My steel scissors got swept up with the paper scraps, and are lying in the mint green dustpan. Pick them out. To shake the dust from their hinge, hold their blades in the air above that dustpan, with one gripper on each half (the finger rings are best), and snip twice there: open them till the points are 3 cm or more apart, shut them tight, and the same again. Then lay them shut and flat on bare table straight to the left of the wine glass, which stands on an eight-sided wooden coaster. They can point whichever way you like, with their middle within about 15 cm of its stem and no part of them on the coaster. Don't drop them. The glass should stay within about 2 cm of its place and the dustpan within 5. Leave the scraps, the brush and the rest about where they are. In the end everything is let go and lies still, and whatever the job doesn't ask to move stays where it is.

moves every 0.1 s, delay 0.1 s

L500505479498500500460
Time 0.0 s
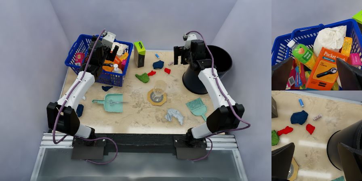C561 R575670402495552585599489513089 L461659409513522597592534480089

L500509458496500500460
L499516440490499499464
L498510432487497497491
L497513434484495496494
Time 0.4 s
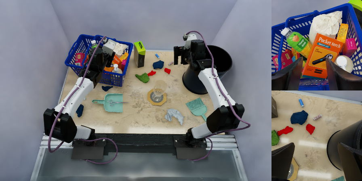C561 R575670402495552585599489513089 L461665398514530595591534476045

L495530437479494496500
L494549439474494498500
L494558441472494498500
L494559443472494498500
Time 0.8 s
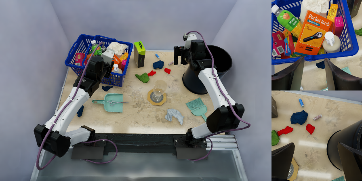C561 R575670402495552585599489513089 L462671380514545588593526473042

L494557445473494498500
L494557448474493498500
L495557450475494498500
L497559454476494497500
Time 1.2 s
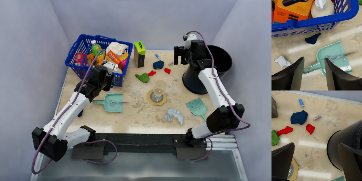C561 R575670402495552585599489513089 L461688365511566574594518470042

L499560457476495496500
L501556464478495496500
L503551470480496495500
L505545481482497496500
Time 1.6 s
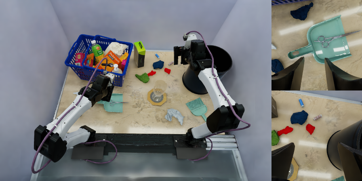C561 R575670402495552585599489513089 L459707354508582557595511471042

L506541488484497496500
L507532495488498496500
L506525499491497496500
L504515503495497496500
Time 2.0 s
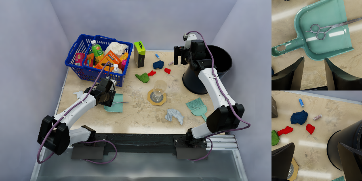C561 R575670402495552585599489513089 L460720348508591541595505470042

L504510504498497496500
L503505503499498497500
L502503502500498497500
L501501503500498498500
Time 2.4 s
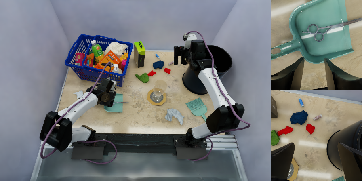C561 R575670402495552585599489513089 L461723348509592538596503471042

L501501503500498498500
L500501502
L500501502
hold
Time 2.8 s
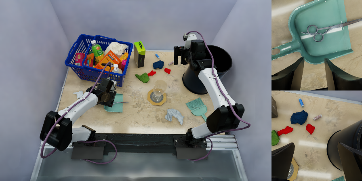C561 R575670402495552585599489513089 L461723349510592538596502471042

hold
hold
hold
hold
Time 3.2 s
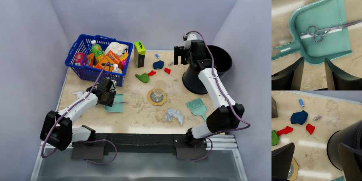C561 R575670402495552585599489513089 L461723349510592538596501473042

hold
L505507505498499501500
L511514511496498501500
L513520515495498501500
L514517517497499501500
L514507521501499499500
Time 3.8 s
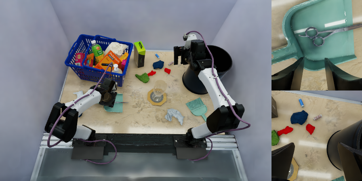C561 R575670402495552585599489513089 L462731349506595530597501475042

L514501522504500498500
L512500520505500498500
L509500516505501498500
L508500514505501498500
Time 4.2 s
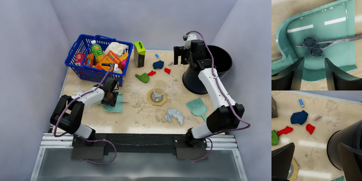C561 R575670402495552585599489513089 L463735352506596529597501477042

L507499511504501499500
L506502508503502499500
L505505505
L504504504
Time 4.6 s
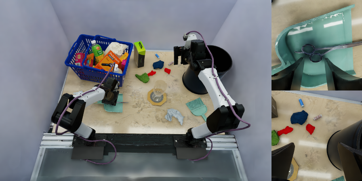C561 R575670402495552585599489513089 L465736355507595531597501477042

L503503501
L503502500
L502502499
L502502499
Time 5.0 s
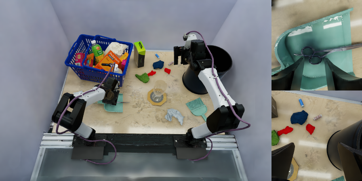C561 R575670402495552585599489513089 L465736356508594533597500477042

L502502499
L501502499
L500502499
L500502499
L500502499
L500502499
L500502499
L500502499
L500502499
L500503498499501501490
L501504497499501501490
L500504497499501501492
L498504496
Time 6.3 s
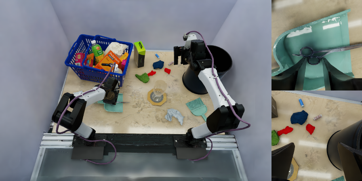C561 R575670402495552585599489513089 L466736356509594533597499476033

L498504496
L498504496
L498504496
L498503496
L498503496
L498503496
L498504496
L498503496
L498503496
L498504496
L498504496
L498503496499500501468
L498503496499500501468
L497503495498500502476
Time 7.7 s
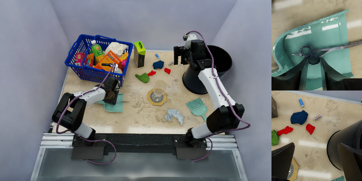C561 R575670402495552585599489513089 L466736356509594534597499476026

L497503495498500502476
L497503494498500502476
L497503495
L497503494
L497503495
L497503495
L497503495
L497503494
L497503495
L497503494
L497503494
L497503495
R481497490500500500460 L498496493
R461494480500500500460 L499489492
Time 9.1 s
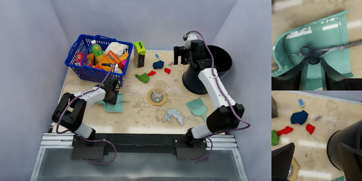C561 R575670402495552585599489513084 L466736357509594534597499476026

R450492473498494503460 L504479485
R448490470497487506481 L509469478499501502490
R461486471496484509485 L511458476502505502490
R464482473496481512495 L511448483507507501490
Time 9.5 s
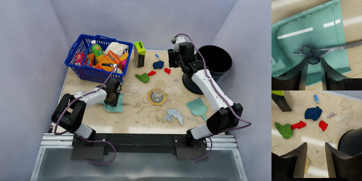C561 R559672396486555582597490523035 L468735351508595530596501471026

R456481472496477513500 L507443494513512500490
R450478472496473515500 L503443499515517500490
R446478470497472515500 L497449503516522501490
R446478470497471515500 L495453507517525501490
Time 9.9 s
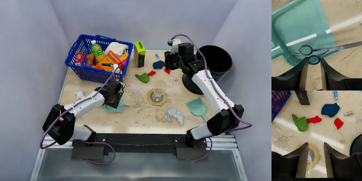C561 R549672390466558574591501541032 L472724347514592537591503459026

R446481471496470514500 L494457511518527501490
R446481471496470514500 L494460513519529500490
R446484473495469514500 L494463514520530499490
R445490473494469513500 L493466515521529499490
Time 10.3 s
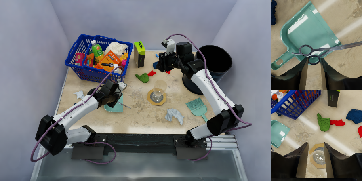C561 R535668383442555560578515561032 L470715349523586546578512438026

R445494472494468512500 L494469516522530500490
R446493472494468513500 L496468517524530500490
R445491471496471512500 L497467519526529500490
R444489471497473512500 L498465519527529500490
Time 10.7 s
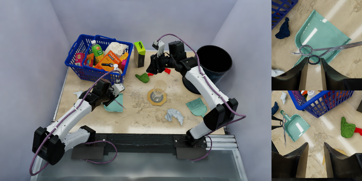C561 R521669377424552538558528577032 L466710352533579552560524424026

R438490470499479510500 L499463519529528501490
R434489472501484509500 L499462519530527501490
R431490475502490508500 L499462517531526503490
R429490480502495507500 L499460516532525503490
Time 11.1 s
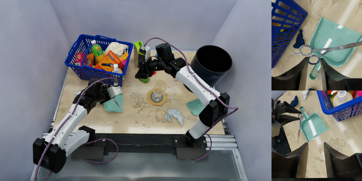C561 R503672368415549519539534585032 L463705356544569558541542419026

R435492488503500505500 L500458514534525505490
R441494495503503505500 L500457513535524505490
R451496501503504504500 L500456511535523507490
R457497506503504505500 L500456509535522508490
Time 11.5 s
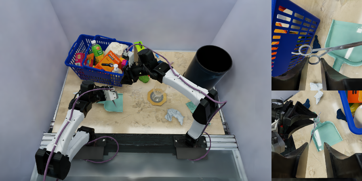C561 R484674361414548514534535587032 L461699359552556564523563426026

R464495508503504505500 L500457507533520508490
R469494507503503505500 L501460505532518507490
R476491506502502505500 L502462502528515507490
R481488505503502505500 L503465501526514506490
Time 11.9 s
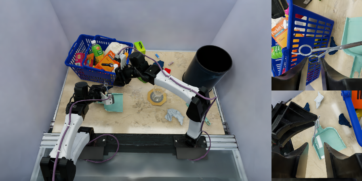C561 R475678361414549516536535587032 L459693361558545568506581441026

R486486504503501505500 L503466500523511505490
R489486503503501504500 L501470500520509504490
R490486503502500504500 L502474499516508503490
R491487503502500504500 L502476499513506502490
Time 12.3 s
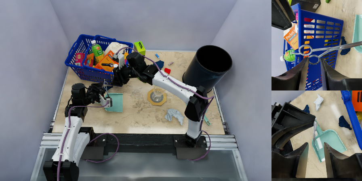C561 R473678362414548517536534587032 L458689361561538569497589454026

R492489502502500504500 L503479498511505501490
R493490501501500504500 L503481498509504500490
R494490501501500503500 L502482498508503499490
R495492501 L501482498507502499490
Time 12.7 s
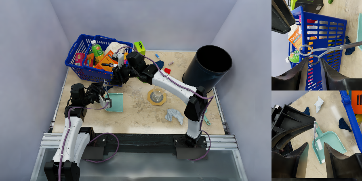C561 R472677362413547518536534587032 L459688361563536569494591459026

R497494501 L501484499506502499490
L501488499504501499490
L501492500
L500495501
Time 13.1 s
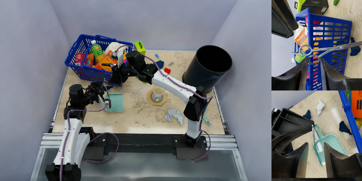C561 R471674362412545518535534587032 L459684360564531570494593464026

L499496501
L499496501
L499497501
L499497501
L499497501
L499497501
hold
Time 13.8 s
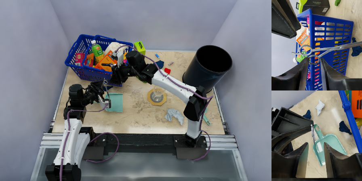C561 R471675362412545518536534587032 L459683360565530570494594465026

hold
hold
L500502500
L500502500
L500502500
hold
L500502500
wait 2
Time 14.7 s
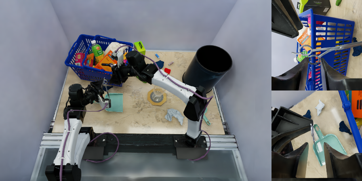C561 R471675362412545518536534587032 L459682361565530570494594466026

R493502497502501503500
R488502495504501505500
R485503494504502506500
R486504496503502504494
R488501502503502503494
